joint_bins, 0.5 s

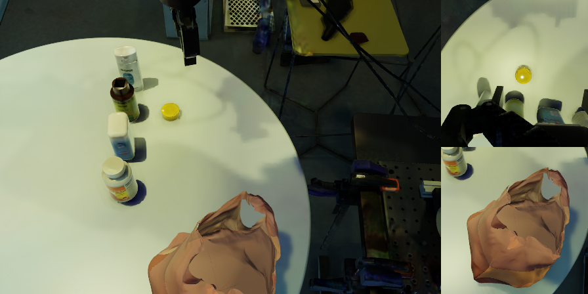R joints -16 15 -4 -106 -1 119 -36, 581 -211 207, 0 1 -100, -30 95 1, 87. Camera 473 395 815, 4 -54 -84, -100 -7 0

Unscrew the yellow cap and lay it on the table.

128 128 128 128 128 128 128 254
